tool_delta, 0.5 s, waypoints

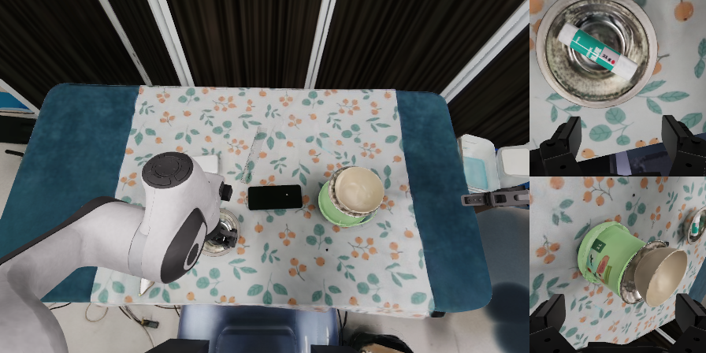R 438 575 175, -70 70 13, -71 -66 -25, 85. L -119 686 104, 3 99 -15, 97 -7 -22, 62. Camera 828, 1 93 36, 100 -1 0

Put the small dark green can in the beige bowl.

R500500500500500500501 L397334557510490517501
